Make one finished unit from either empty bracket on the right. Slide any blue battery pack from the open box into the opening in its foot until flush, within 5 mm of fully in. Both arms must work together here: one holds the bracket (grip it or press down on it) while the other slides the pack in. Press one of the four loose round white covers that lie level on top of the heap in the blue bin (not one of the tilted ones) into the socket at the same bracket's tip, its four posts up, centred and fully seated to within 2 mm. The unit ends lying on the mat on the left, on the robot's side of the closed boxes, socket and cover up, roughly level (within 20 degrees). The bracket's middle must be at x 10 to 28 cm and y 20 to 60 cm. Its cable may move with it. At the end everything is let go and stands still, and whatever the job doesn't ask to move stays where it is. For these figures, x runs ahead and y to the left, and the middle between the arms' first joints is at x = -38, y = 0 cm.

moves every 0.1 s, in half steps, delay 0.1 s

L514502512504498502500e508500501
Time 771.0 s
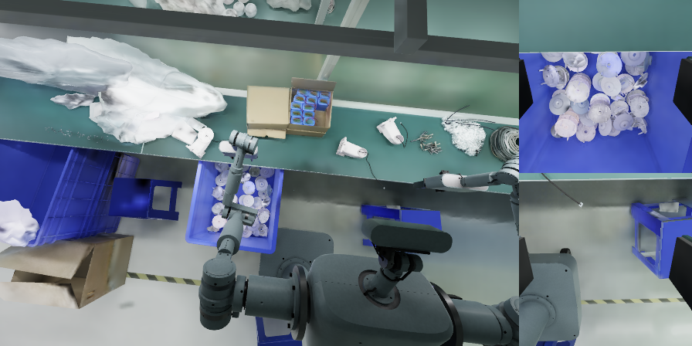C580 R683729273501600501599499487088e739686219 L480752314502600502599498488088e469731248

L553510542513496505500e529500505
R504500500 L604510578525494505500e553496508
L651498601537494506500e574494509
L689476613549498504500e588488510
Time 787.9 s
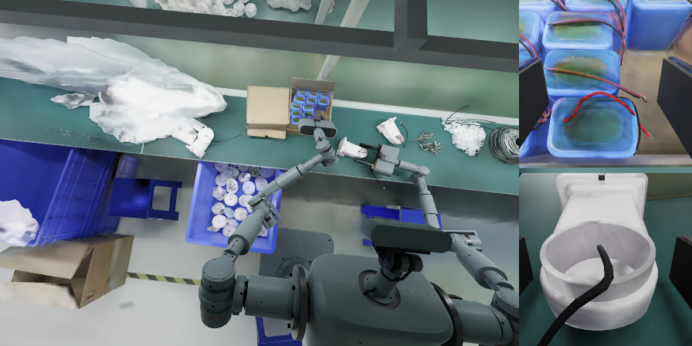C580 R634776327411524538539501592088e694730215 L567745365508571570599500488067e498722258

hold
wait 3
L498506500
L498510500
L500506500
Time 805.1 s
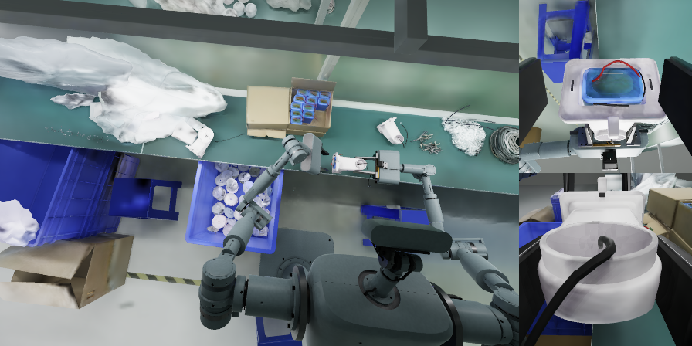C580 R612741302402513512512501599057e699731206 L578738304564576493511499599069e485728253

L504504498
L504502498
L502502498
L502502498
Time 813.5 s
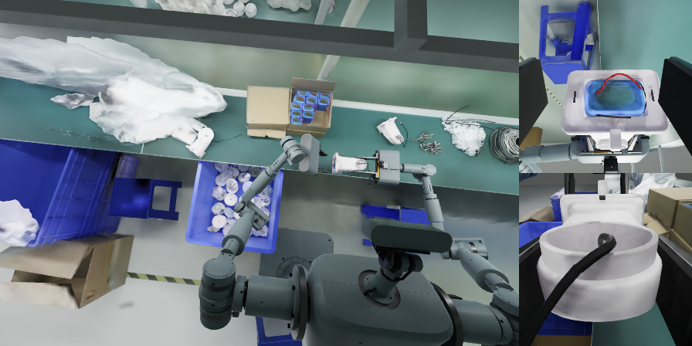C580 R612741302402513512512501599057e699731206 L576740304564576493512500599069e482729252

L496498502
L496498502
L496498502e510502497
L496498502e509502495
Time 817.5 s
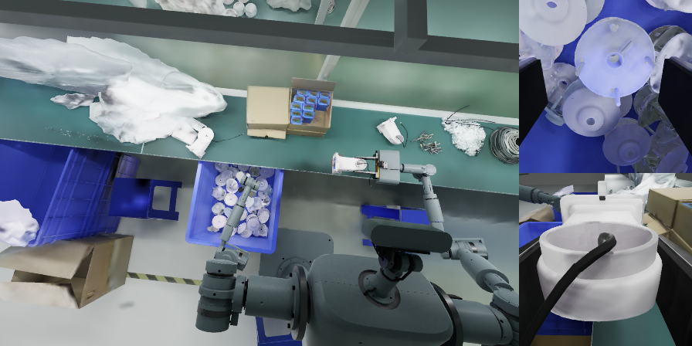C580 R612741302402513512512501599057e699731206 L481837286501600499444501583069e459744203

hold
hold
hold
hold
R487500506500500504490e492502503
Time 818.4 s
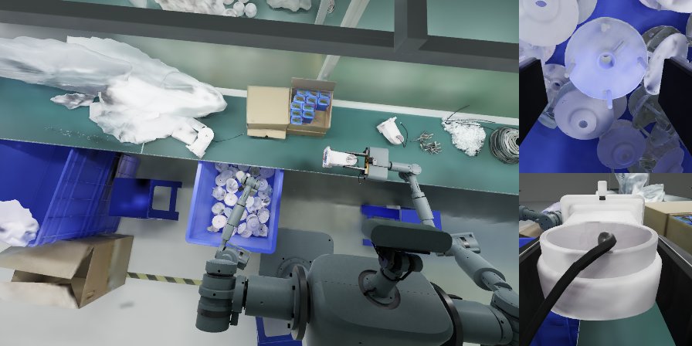C580 R598742310402502518518501598057e691732211 L481837287500600499444500583069e460744204

R311542551495516513490e401498552
R305566535494514501490e399490552
R313580518495512491490e401484550
R335580505498508482490e409478545
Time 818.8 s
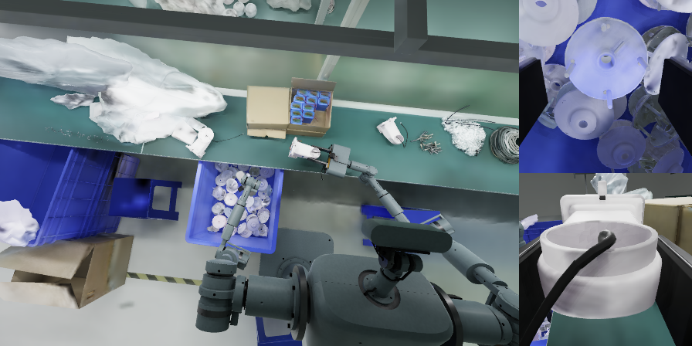C580 R559754321405498531531505595057e671731221 L481837287500600499444500583069e460744204

R365576496499506478490e422476537
R405562493502504480490e441480527
R445536492501500488490e466486516
R479512496e487494506
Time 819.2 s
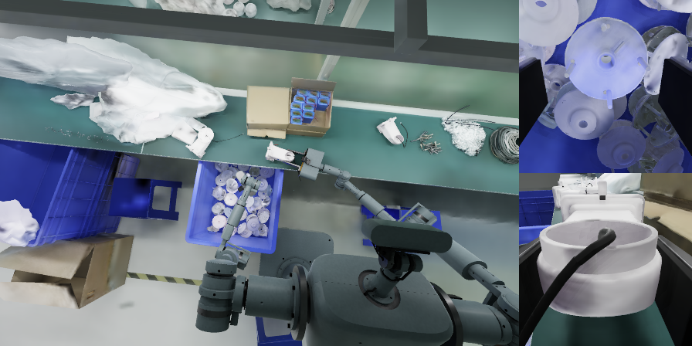C580 R534769320407512535535501594056e657728228 L481837287500600499444500583069e460744204

R496500498
hold
hold
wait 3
R500506500500500498490 L502510502500496500519
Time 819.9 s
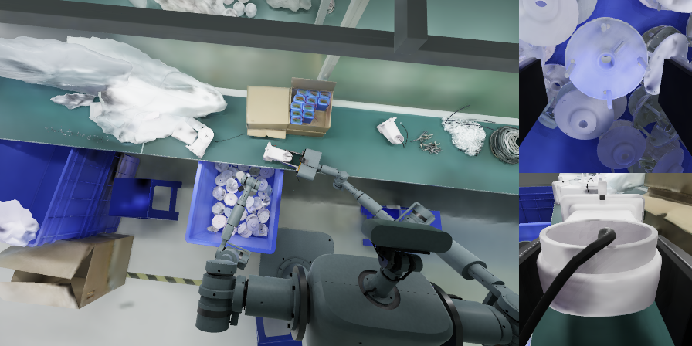C580 R532770320407513535535500594056e655727229 L481837287500600499444500583069e460744204

R500512500500500496490 L502520504502494500519
R500512500497500494490 L502524502500494500505
R500510500 L502524502e532502502
R500506498 L500514502e534502498
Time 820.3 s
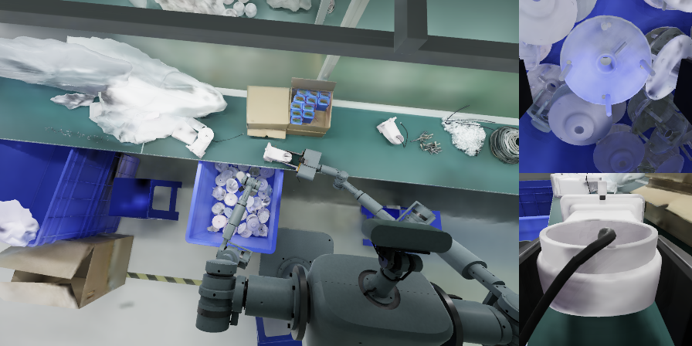C580 R532772320408516535535500594056e656726230 L481842288499600499441500581088e463744204

R500506500500500496490 L504512502500496500500
R500508500 L502516502500494500500
R500506498500500496490 L502514502
R500508500 L500512502
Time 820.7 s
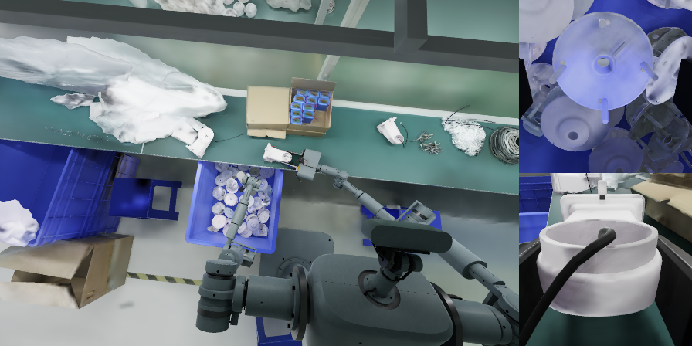C580 R532773320408518535536500593056e656726230 L481845288499600499439500580088e467744205

R500508500498500498490 L500512502e522500499
R500506500 L500512500500498500500e526500499
R500506500498500496490 L504510500
R500508500 L502510500
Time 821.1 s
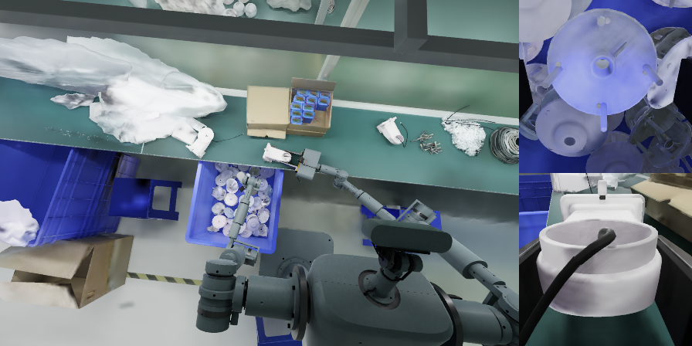C580 R531772321408519535535500594056e656726231 L482848288500600499439500579088e470744205

R500506500 L500510500
R500506500 L498508500
R502506500500500498490 L500508500
R502506500 L500506500
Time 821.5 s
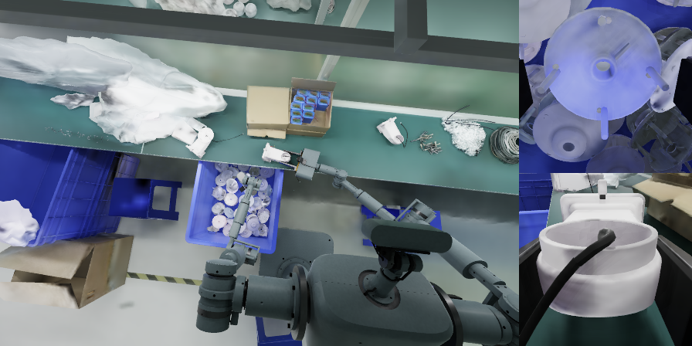C580 R531772321408519534535500594056e655725232 L482849288500600499439500579088e470744206

R502506500498500498490 L500506500
R502506500 L500506500
R500506498
R500506500500502498490 L500504500
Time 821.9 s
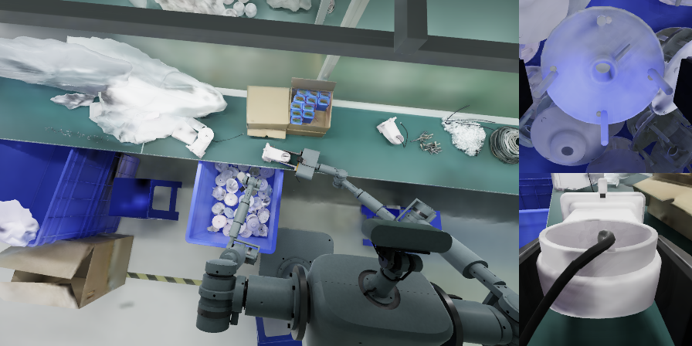C580 R530773320408520534535500594056e655725232 L482851288500600499439500579088e470744206

R502506500 L500506500
R502506498498500498490 L500504500e510500499
R502506500 L500504500e510500499
R502504500 L502504500
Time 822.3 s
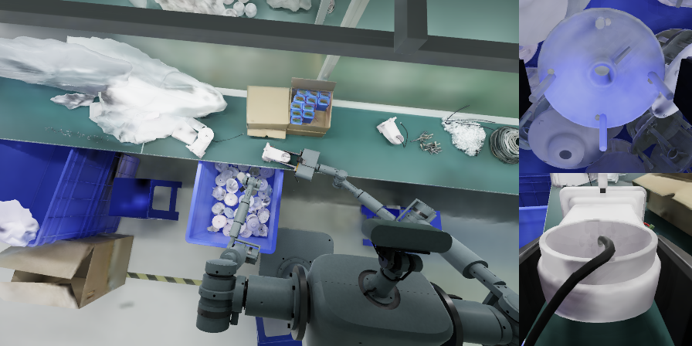C580 R531774320409521534535500594056e656725232 L482851288500600499438500579088e471744206

R502506500 L500504500
R500506500500500498490 L500506500
R500506500 L500506500
R500504500
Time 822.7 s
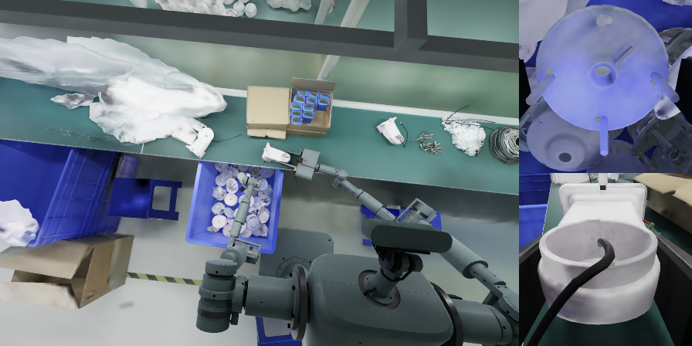C580 R531774320409522534535500594056e656725232 L482853288500600499439500579088e471744207

L500502500
hold
hold
hold
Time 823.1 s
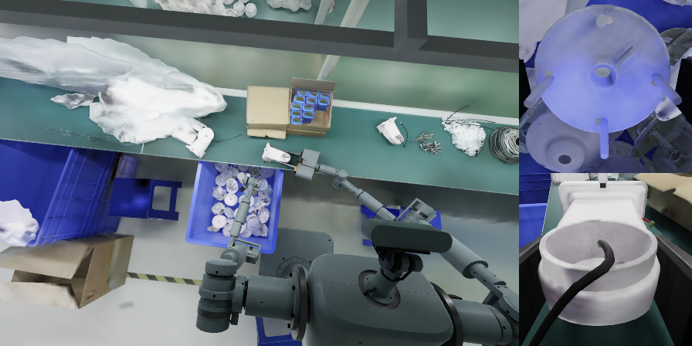C580 R531775320409522534535500594056e655725232 L482853288500600499439500579088e471744207

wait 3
R504508500 L500500500500498500472
R506514497 L500500500500498500472
R504510498 L500488500500500500488
R500506500 L500476500500500500490
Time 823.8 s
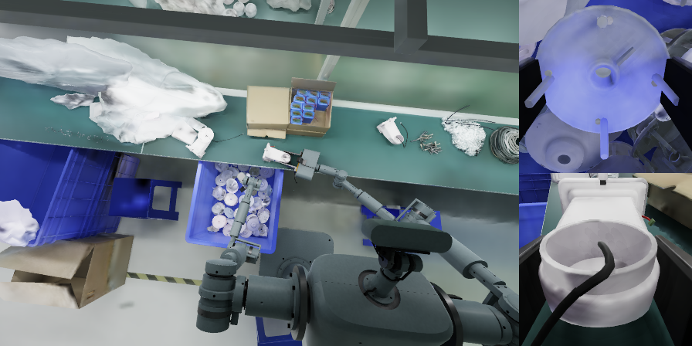C580 R531776320409522534535500594056e655725232 L482853288500600499438500579071e471744207

R500504500 L500472500500500500490
L500474500500500500490
L500478500
L500476500
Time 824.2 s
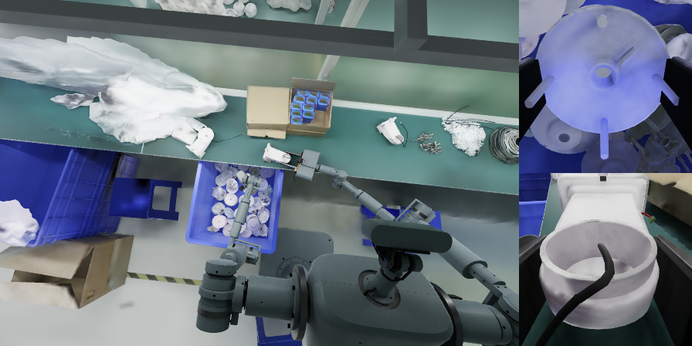C580 R531776320409522534535500594056e655725232 L482846290500600500438500578071e471744206

L502474500
L502472502
L502474500
L502474500
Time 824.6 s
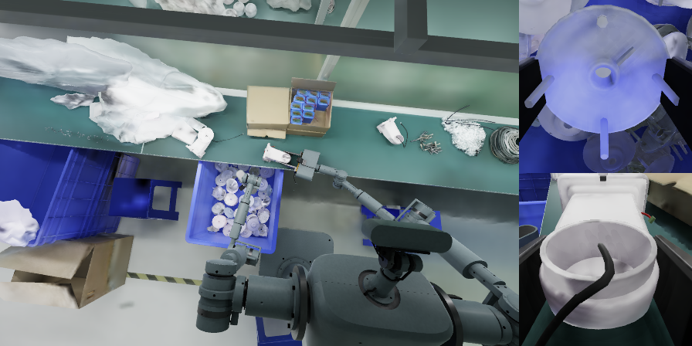C580 R531776320409522534535500594056e655725232 L482841290500600500438500578071e472745205

L502474500
L502472502
L502474500502502500490
L502476500
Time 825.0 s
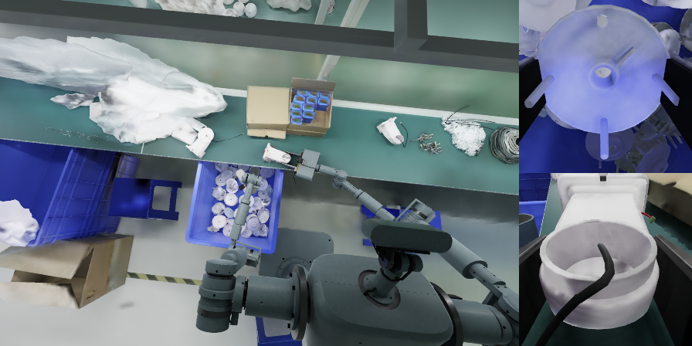C580 R531776320409522534535500594056e655725232 L482834290500600501438499579071e472745204

L504476500
L506474501500502500490
L508474501e492500503
L508474501500502500490e490500503
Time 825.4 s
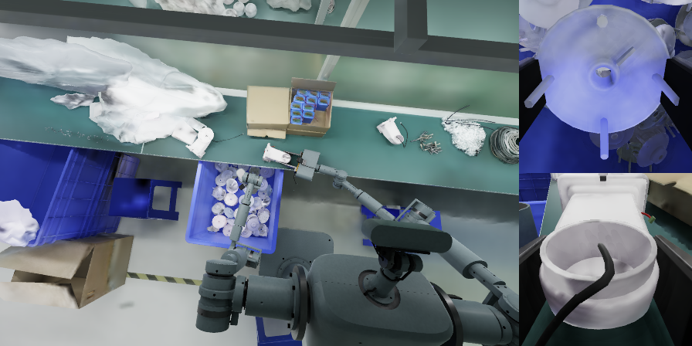C580 R531776320409522534535500594056e655725232 L484829290500600501439499580071e472745203

L506474501
L504472502500502500490
L504474502
L506476501500502500490
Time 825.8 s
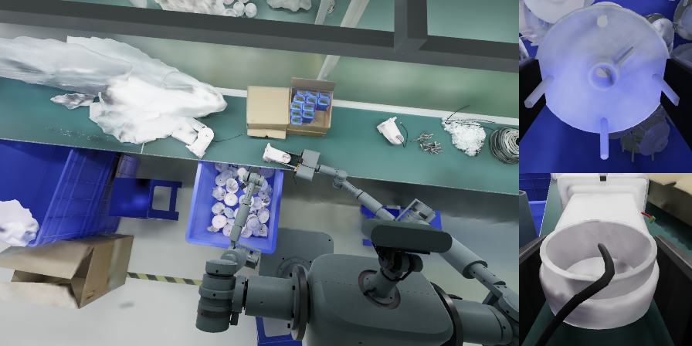C580 R531776320409522534535500594056e655725232 L485824289500600500441500580071e471745203

L510476501
L510474501500502500490
L508474501500504500490
L508474501
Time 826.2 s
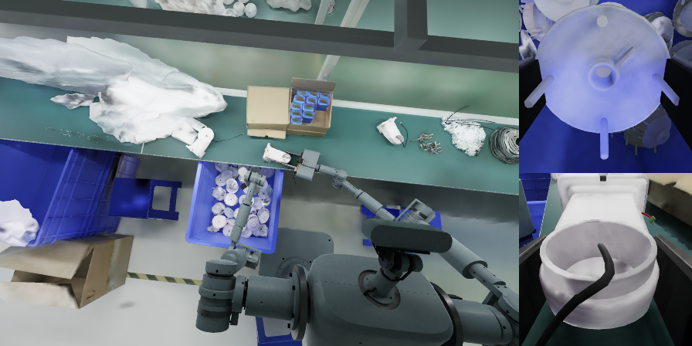C580 R531776320409522534535500594056e655725232 L486819289500600499442500582071e472745203

L508474501502502500490
L510474503
L508476501500502500490e491500509
L508476501500504500490e489500509
